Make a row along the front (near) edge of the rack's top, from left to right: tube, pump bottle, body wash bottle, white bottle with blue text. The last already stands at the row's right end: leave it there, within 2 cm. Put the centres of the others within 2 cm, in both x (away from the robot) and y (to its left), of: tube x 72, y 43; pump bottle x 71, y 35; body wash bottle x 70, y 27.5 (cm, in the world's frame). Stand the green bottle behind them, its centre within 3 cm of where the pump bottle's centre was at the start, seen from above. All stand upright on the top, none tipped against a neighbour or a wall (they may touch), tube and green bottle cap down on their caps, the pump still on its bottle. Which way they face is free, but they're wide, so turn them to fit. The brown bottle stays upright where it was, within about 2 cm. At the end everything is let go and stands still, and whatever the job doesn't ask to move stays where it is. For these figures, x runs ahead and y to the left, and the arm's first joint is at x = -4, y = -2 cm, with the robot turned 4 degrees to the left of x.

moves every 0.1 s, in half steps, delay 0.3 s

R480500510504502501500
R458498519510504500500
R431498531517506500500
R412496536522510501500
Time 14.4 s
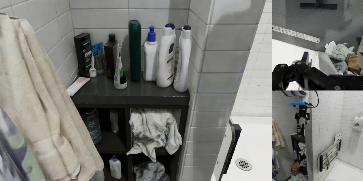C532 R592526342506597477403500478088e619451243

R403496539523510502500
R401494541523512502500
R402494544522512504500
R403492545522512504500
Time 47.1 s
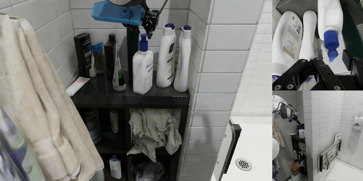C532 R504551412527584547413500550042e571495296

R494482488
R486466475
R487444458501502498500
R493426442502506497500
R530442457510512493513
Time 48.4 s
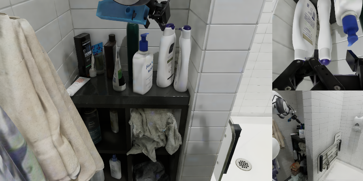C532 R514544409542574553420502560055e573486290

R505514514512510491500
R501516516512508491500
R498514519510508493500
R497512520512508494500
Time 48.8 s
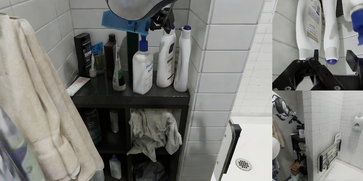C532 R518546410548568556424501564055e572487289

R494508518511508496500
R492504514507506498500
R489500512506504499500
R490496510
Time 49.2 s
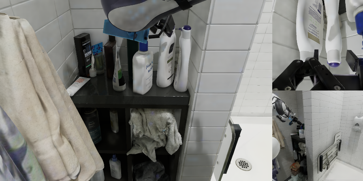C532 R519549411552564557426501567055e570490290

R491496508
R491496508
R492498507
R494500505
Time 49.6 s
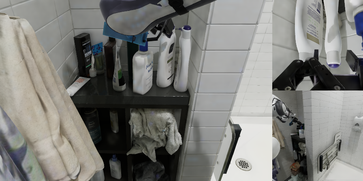C532 R519549412553563557427501568055e569492290

R496502505
hold
hold
hold
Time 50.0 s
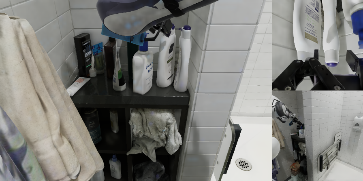C532 R518549413554562557427500569055e568493291

hold
hold
hold
hold
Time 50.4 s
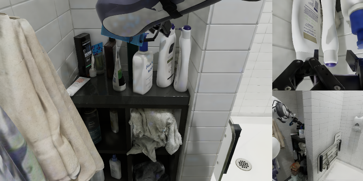C532 R518549413554562557427499569055e567494291

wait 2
R512506511
R521514526
R528520536
R530526543
R522524544
R513522542
R505518539499494502500
R499514537499494502500
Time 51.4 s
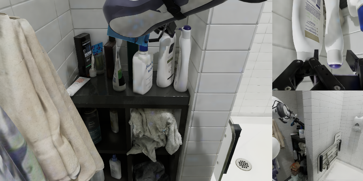C532 R523551417556561556429500570055e568495293

R496512535499494502500
R496512535499492502500
R495510529499492502500
R494510525499494502500
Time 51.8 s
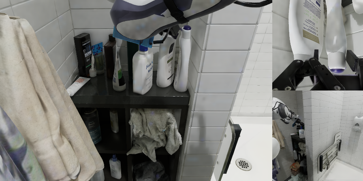C532 R526553420556561556429500571055e569497295

R492506521499494502500
R490506517499494502500
R491506516499494502460
R492506514499494502460
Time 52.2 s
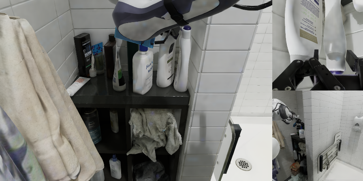C532 R527553422556561556429500571055e569499296

R493506512499494502460
R496504509499496502460
R498504506499498502466
R498504503499500502468
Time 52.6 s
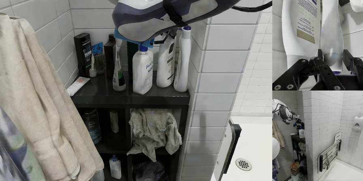C532 R526554423555561557428500570038e569500296

R499504502499500502468
R498504499499500502468
R500504497
R500504497
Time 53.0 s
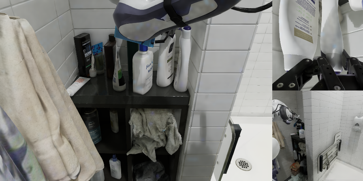C532 R526554425554561558427500569032e569500297

R500504497
R500504497
R496494495
R496486492
R496476489
R494466488
R496468489
R496468489
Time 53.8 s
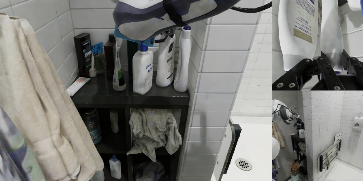C532 R525554425554562557427500569032e569500297

R500468490
R500468490
R500468490
R502468491
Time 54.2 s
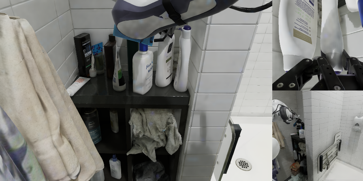C532 R525554424553563557427500568032e569500297

R502468491
R506472492
R508478493
R509488494
R508496496
R506502499
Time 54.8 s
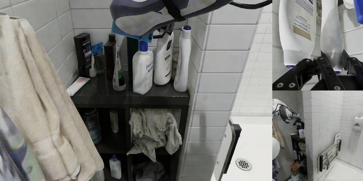C532 R524551424553563557427499568032e569499296

R504504501
R503504500
hold
hold
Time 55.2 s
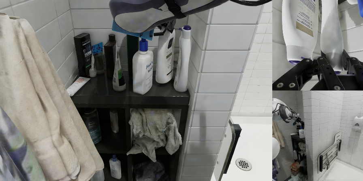C532 R525549423554562557427500569032e569499296

hold
hold
hold
R495496496502488501490
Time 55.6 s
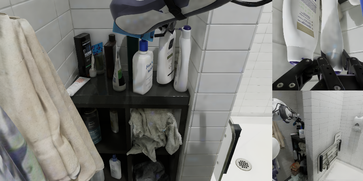C532 R525550423554562557427501568032e569498296

R495496494502474501490
R494496485500462503490
R496496475498456503490
R502496464498454503490
R504498458498452503490
R503506452495454504490
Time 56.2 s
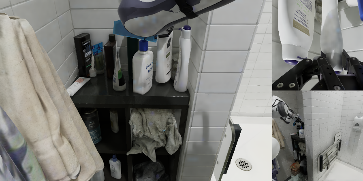C532 R523549424547560564419501559032e572492293

R503510452495460504490
R503512457496466502490
R503512470496478502490
R502514484498486503490
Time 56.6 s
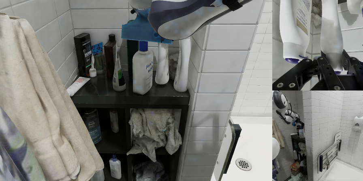C532 R521549419532560573408501539032e579479287

R501512496499492504490
R498512503501496506490
R497510510501498506490
R496506512501498506490
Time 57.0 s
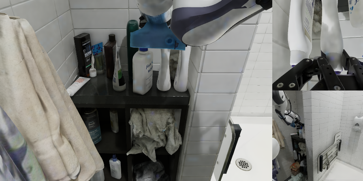C532 R522552414524562575404502528032e583473284

R496502515501498506490
R496502515501500506490
R496502515501500506490
R496502515501500506490
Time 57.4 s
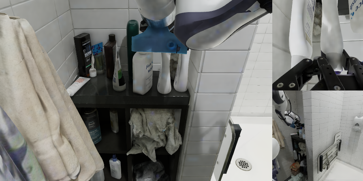C532 R522554413523562575404503527032e584472284

R496502515501500506490
R496502515501500506490
R496502512
R494502511
R494502508
R494500505
R494500505
R494500505
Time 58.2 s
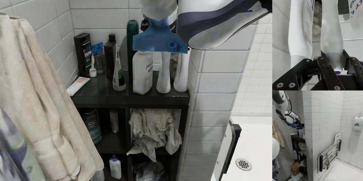C532 R522554414522562575404501527032e584472284

R494500505
R496500505
R498500503
hold
hold
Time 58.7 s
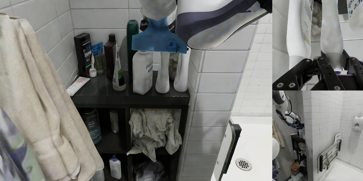C532 R522554414521562575404500527032e584473284

hold
hold
hold
R503500500500500500528
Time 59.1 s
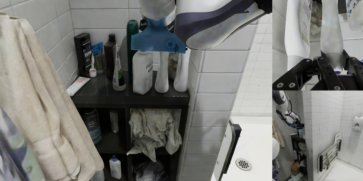C532 R521554415521562576404500527032e584473285

R503500500500500500528
R503500500500500500528
R502504497500500500520
R504508495498500499511
R505510494
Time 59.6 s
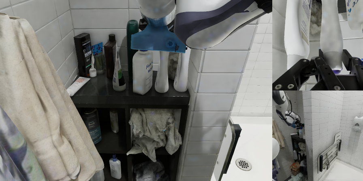C532 R521553415521562576404500527044e584473285

R505508494
R504508495
R504506495
R502504497
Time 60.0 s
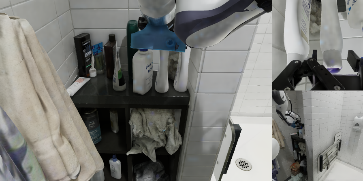C532 R521553415521562576404499527059e584473285

hold
hold
hold
R494494481
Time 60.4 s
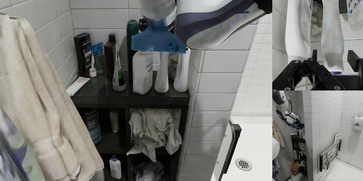C532 R522554415521562575404500527059e584473285

R491490463
R484484438
R482474418
R464460438500498500515
R449448464498494499515
R451450488497492500512
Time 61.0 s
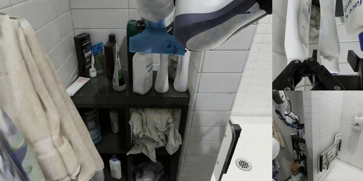C532 R519554411520563575403500526059e584472283

R448458519494490498500
R443466542493490500500
R437472557491490498500
R435484569493490500500
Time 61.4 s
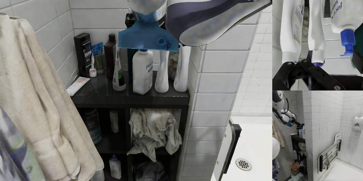C532 R512548405517563576402499522074e584470280

R439494571493490500500
R445502566493492500500
R451504558493492500500
R457502550494494498500
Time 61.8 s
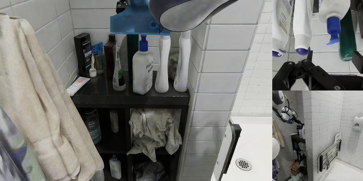C532 R504542411512565575401499516074e582473283

R469502537496496499500
R474502531
R478502526496498499500
R479502524
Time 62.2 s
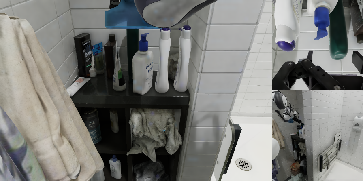C532 R499542418509566574401500512074e579480289

R479502524496496499500
R481504526496496499500
R481506526496496499500
R484506521
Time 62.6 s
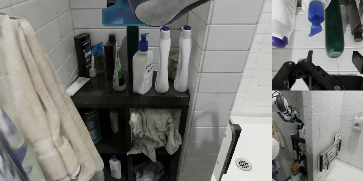C532 R497542421508566574401500511074e577483291

R486506515
R488506509
R491504506
R494502505
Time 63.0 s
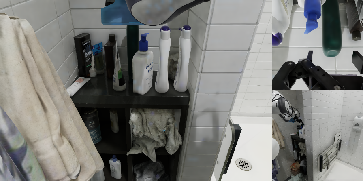C532 R495542423507566574400500509074e576486293

R496502505
hold
hold
hold
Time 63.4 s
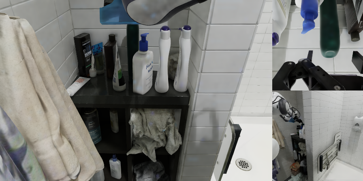C532 R494542424507568573400500509074e575488294

hold
R502498497
R502498497
R502498497
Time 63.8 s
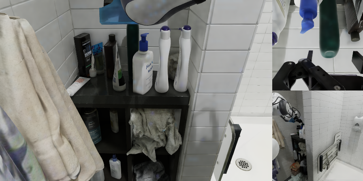C532 R494542424507568573400500509074e575489295

R502498497
R502498497
R503512512
R505526526
R505538539
R501546548
R496536542
R490530540
R487524538
R487516530
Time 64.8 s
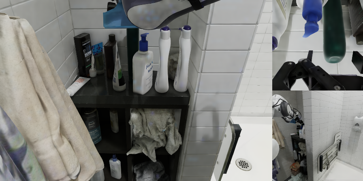C532 R496547428508569572401501510074e575492297

R488514526
R489512524
R488508519
R491506516
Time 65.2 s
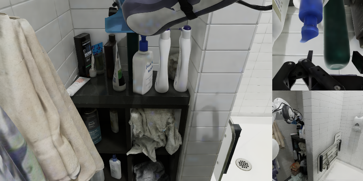C532 R496551432508569572401501510074e574497299

R490504513
R490502510
R491502508502498501460
R492502507502498501460
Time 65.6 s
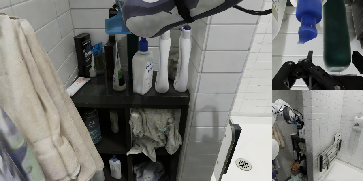C532 R496552433508568572401501510074e573500300

R492502507502498501460
R494502505502498501460
R495500504502500501460
R496500502502500501460
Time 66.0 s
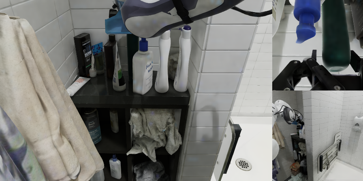C532 R496552434508568573400501510057e573501301

R497500500500500500460
R498500499500500500460
hold
hold
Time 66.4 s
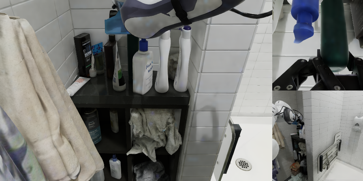C532 R495552435507568573400500510045e573502301

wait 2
R498494499
R498486499
R501478498
R503470500
R506472502
R506474502
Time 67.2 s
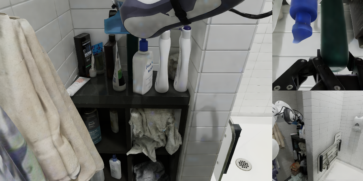C532 R495552435507568573400500510045e573502301

R507478500
R509480502
R509480502
R509480502
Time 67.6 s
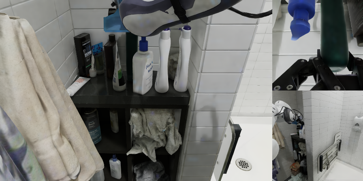C532 R494551435506568573400499509045e573502301

R510484500
R508488499
R507494498
R505496496
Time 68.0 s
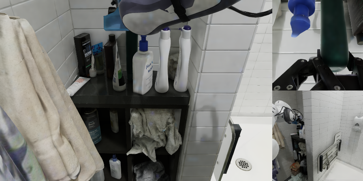C532 R494549435506568573400499509045e573502301

R502496497
R502496497
R502498497
hold
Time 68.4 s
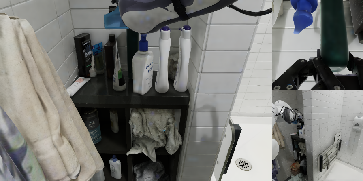C532 R495549435507568573400500510045e573502301

hold
R501502496
R501502496
hold
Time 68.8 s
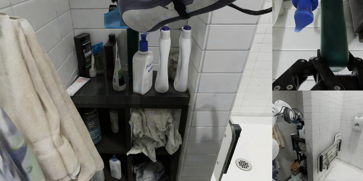C532 R495548435507568573400500510045e573502301

hold
hold
hold
hold
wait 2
